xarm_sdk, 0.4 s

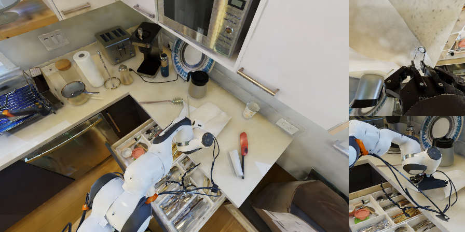R 746 134 39, 24 56 -79, -91 41 1, 24. Camera 329 -133 991, 41 35 -84, 65 -76 0
arm.set_servo_cartesian([745.7, 134.1, 39.0, 179.2, 37.4, -114.4])
arm.set_gripper_position(238)

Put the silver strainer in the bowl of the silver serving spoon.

arm.set_servo_cartesian([749.2, 138.5, 59.5, 179.5, 37.4, -114.2])
arm.set_gripper_position(0)
